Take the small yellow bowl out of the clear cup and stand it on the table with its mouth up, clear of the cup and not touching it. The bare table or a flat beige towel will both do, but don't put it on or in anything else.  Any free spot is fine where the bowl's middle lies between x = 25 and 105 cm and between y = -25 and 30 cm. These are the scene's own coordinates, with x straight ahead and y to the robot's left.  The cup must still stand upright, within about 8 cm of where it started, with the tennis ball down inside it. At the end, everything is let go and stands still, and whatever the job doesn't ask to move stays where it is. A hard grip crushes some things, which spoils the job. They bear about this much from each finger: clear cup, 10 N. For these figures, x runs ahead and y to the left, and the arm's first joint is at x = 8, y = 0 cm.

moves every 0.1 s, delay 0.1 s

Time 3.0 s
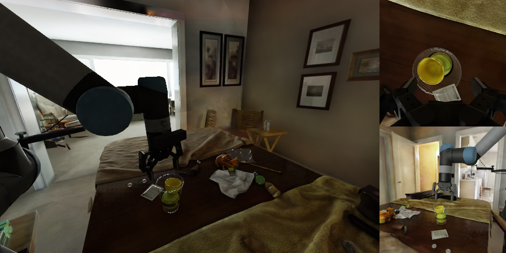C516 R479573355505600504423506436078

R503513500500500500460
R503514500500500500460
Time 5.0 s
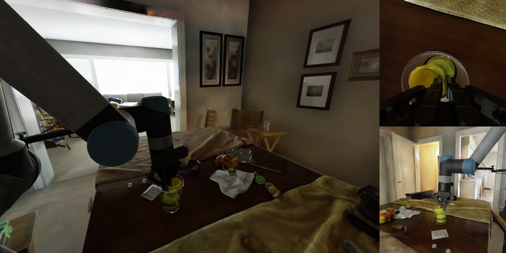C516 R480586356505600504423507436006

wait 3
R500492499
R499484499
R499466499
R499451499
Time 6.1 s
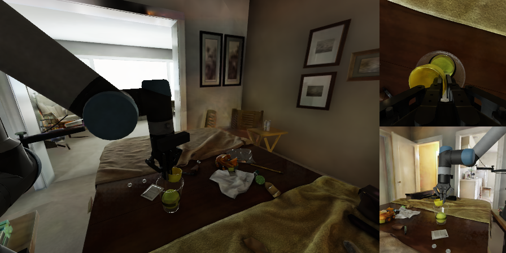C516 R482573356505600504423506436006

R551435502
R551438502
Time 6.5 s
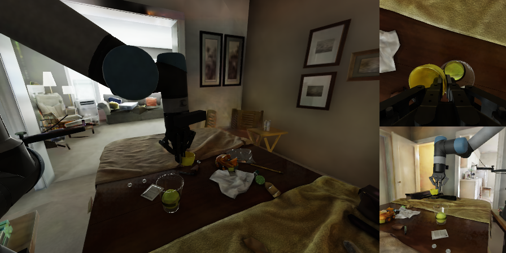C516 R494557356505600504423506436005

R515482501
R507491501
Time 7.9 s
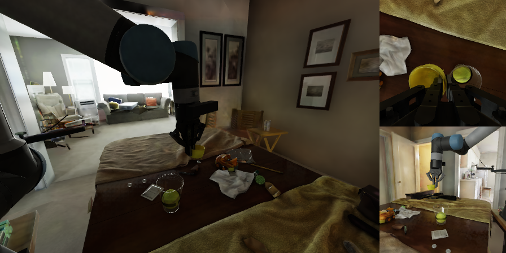C516 R501554357506600505423508436005

R546581505504500495495
R547591503505500495495
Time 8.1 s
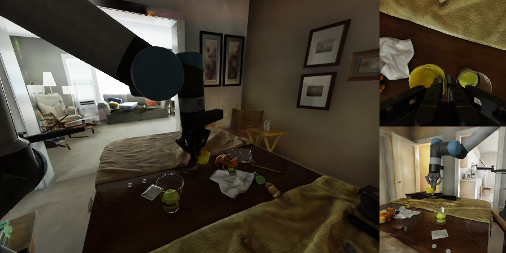C516 R506561357508599507423510436005

R543596500505500494495
R536594497505500494495
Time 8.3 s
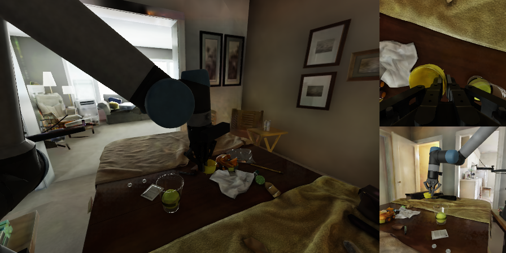C516 R513571358510599509424513437005

R528587495504500494495
R520575495504500495495
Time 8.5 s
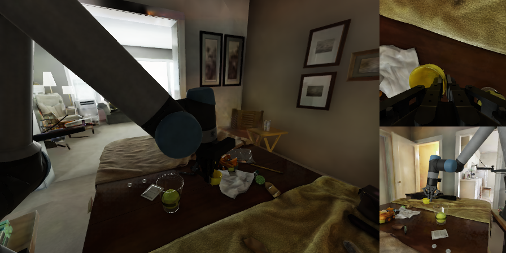C516 R518582358513599511424517437005

R512557495503500497495
R506538496
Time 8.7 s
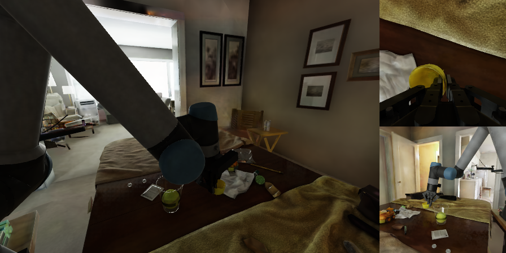C516 R521592357515598513425520437005

R502523498
R500513498
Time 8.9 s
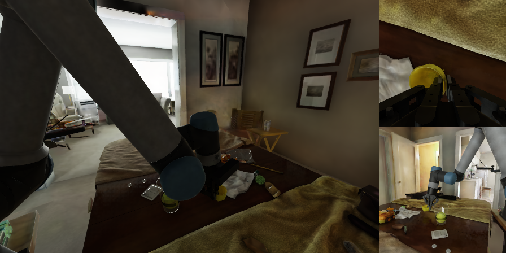C516 R522597357516598514425521438005

R498507499
R498504499
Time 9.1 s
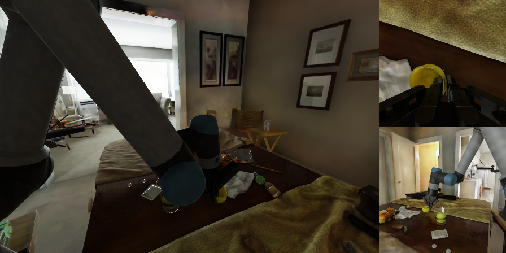C516 R522598357516598514425521438005

R498503499
R498503500
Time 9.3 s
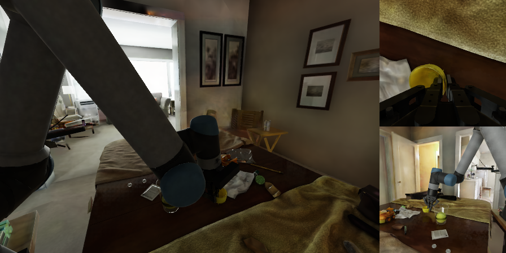C516 R522599357516598514425521438005

R498502500
hold
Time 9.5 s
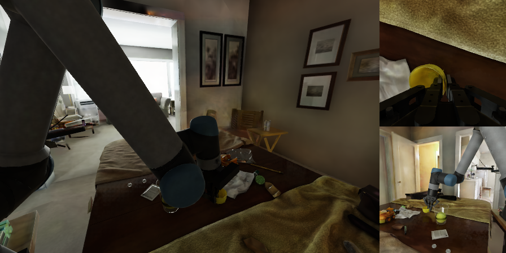C516 R522599357516598514425521438005

hold
hold
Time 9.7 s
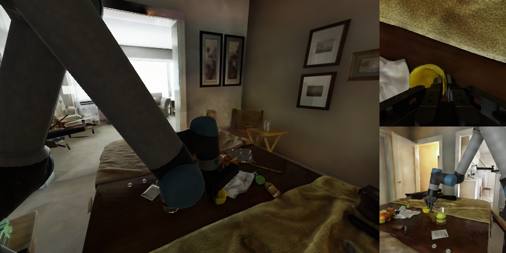C516 R522599356516598514425521438005

R500504500
R501508500
R501510500
R501511500
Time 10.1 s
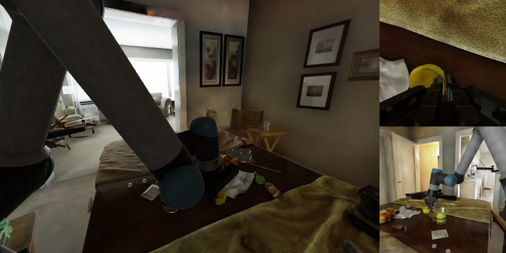C516 R522600356516598514425521438005

R500510500
R500508500
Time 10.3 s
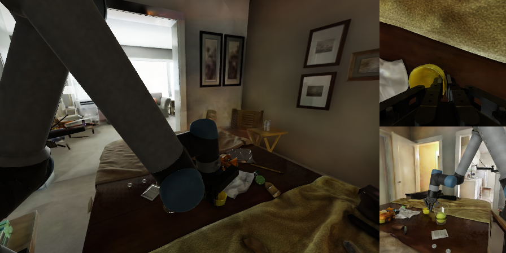C516 R522602357516598514425521438005

R500505500500500500521
R500503500500500500521
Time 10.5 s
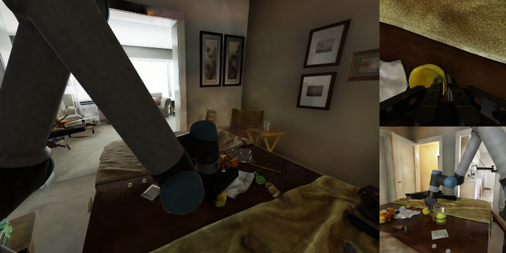C516 R522603356516598514425521438005

R500501500500500500521
R500501500500500499521
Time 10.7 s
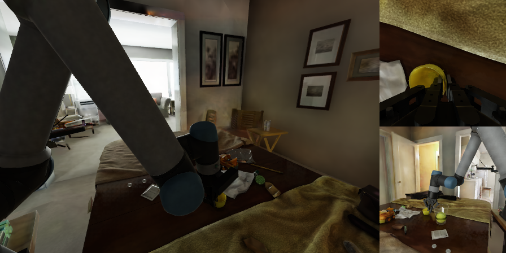C516 R522603356516598514425521438011

R500500500500500499510
hold
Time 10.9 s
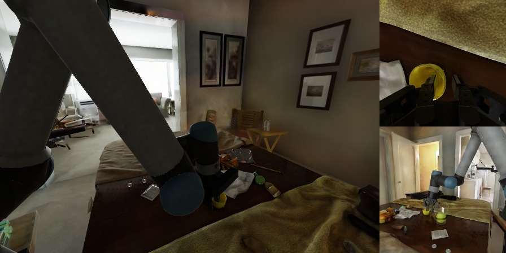C516 R522603356516598514425521438026

hold
hold
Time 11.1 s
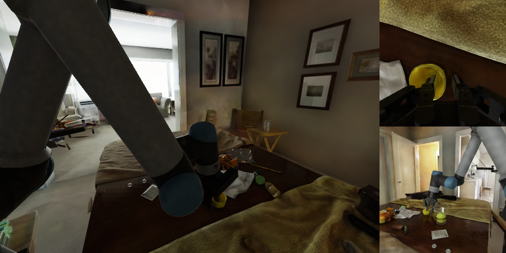C516 R522603356516598514425522438026

hold
hold
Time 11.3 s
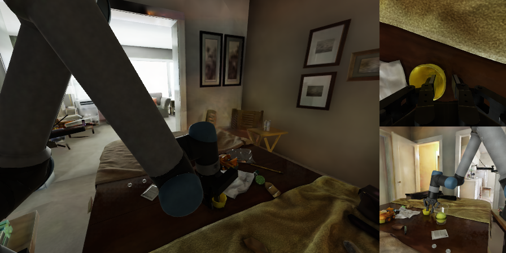C516 R522603356517598514425522438026

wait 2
R499489500
R498478499
R497459498500500501540
R496442497500500500540
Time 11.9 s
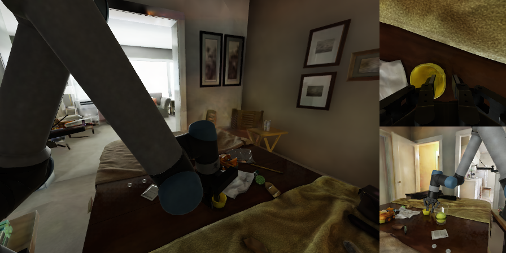C516 R521601356516598514425522438026

R496436496500500500540
R496433495500500500540
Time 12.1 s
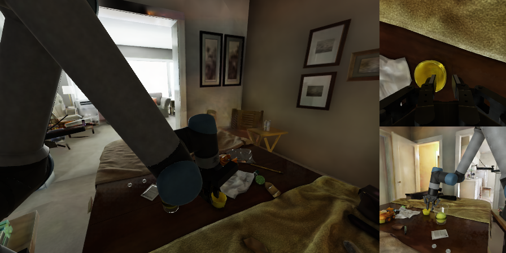C516 R521596356516598514425521438033

R498449496500500500540
R499464497500500500531
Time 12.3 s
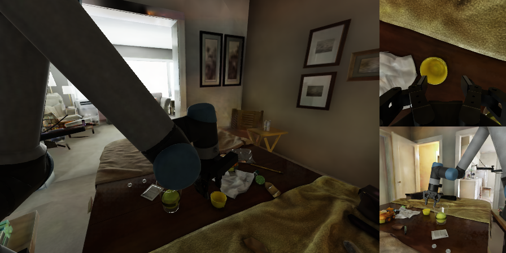C516 R520588356516598514425521438060

R501478498500500499519
R502487498500500499518
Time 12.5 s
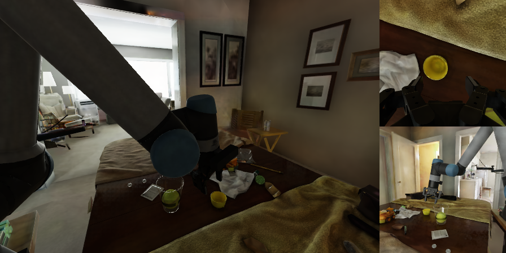C516 R519583355515598514425521438073

R503492499500500499506
R503494499
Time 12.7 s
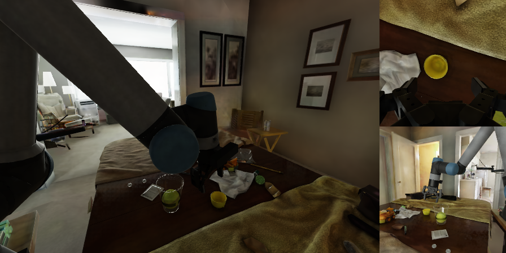C516 R519582355516598514425521437084

R503496499
R502497499
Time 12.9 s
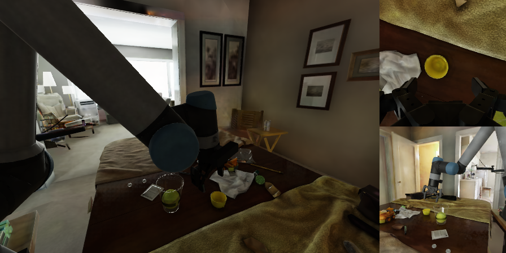C516 R519581355516598514425521437085

hold
hold
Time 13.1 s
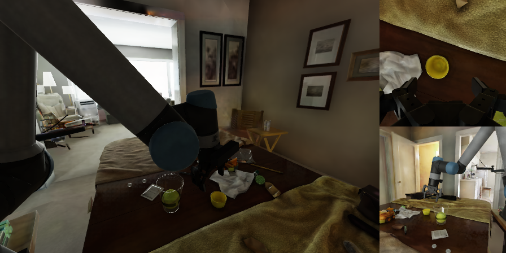C516 R520581355516598514425521437085

hold
hold
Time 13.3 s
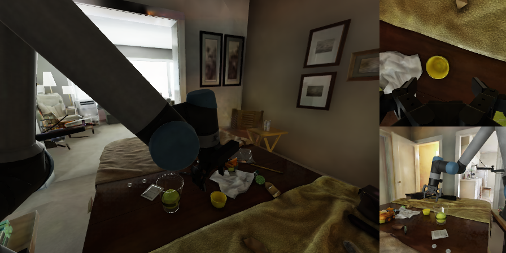C516 R520581355516598514425521437085

hold
hold
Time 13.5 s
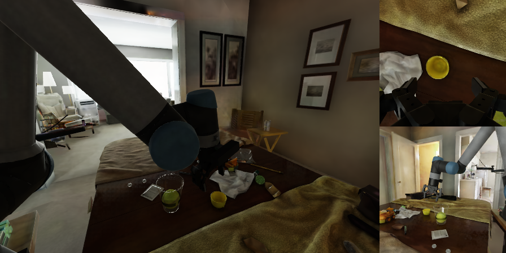C516 R520581355516598514425521438085

hold
hold
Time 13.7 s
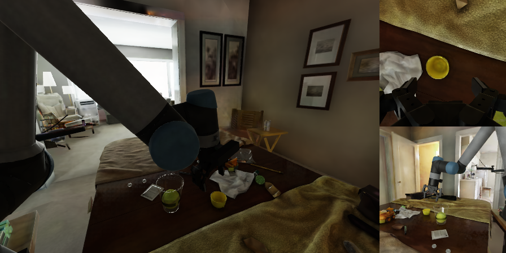C516 R520581355516598514425521438085

hold
hold
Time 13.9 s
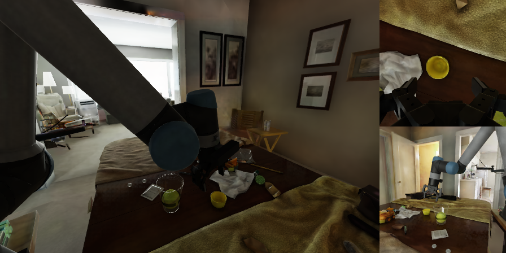C516 R520581355516598514425521438085

hold
hold
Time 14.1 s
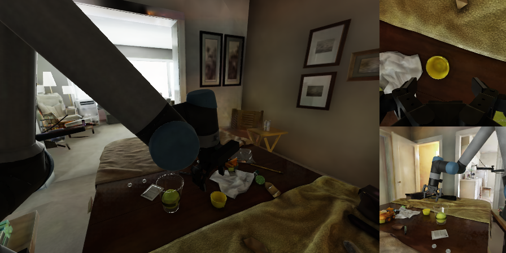C516 R520580355516598514425521438085

hold
hold
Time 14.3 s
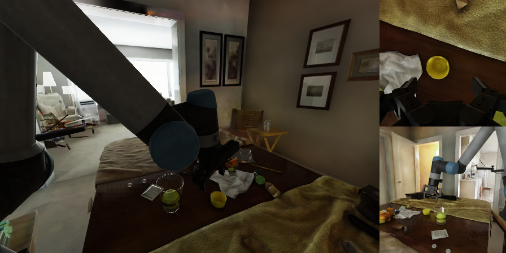C516 R520580355516598514425521438085

done
